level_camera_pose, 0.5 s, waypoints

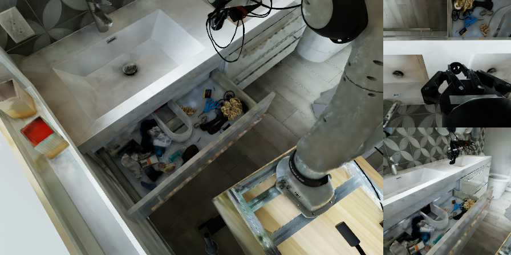R 108 719 837, -13 98 16, -76 0 -65, 39. Camera 789, 0 89 45, 100 0 0
R527680459487598516424500435039

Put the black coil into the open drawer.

R528689423486598517424500435001
